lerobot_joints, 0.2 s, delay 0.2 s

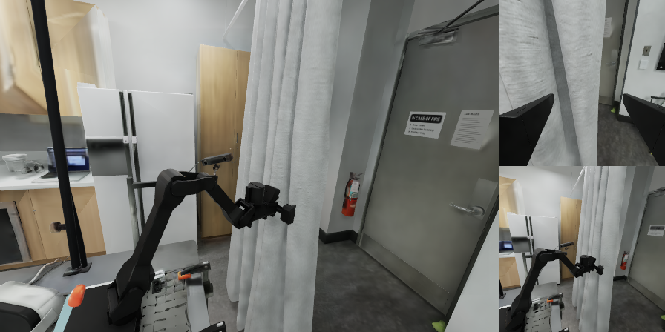R joints 17 114 63 49 -2 1, 540 176 205, 94 33 -5, 33 -94 -1, 86. Camera 121 -443 558, 36 89 -28, 93 -36 7
{"j1.pos": 17.3, "j2.pos": 114.3, "j3.pos": 62.7, "j4.pos": 48.8, "j5.pos": -2.1, "j6.pos": 0.7, "grip.pos": 100}

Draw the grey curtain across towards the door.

{"j1.pos": 17.5, "j2.pos": 116.8, "j3.pos": 65.6, "j4.pos": 49.1, "j5.pos": -2.5, "j6.pos": 0.5, "grip.pos": 100}
